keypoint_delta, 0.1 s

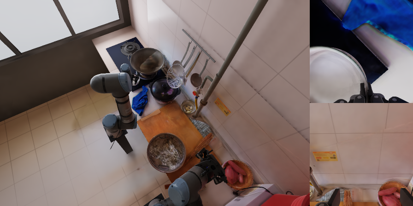R 297 789 119, 71 55 44, 52 2 -85, 87. L -234 1331 925, 4 99 16, -23 16 -96, 6. Camera 1419, 0 88 47, 100 0 0

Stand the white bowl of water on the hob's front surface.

L503515503501499505499500494
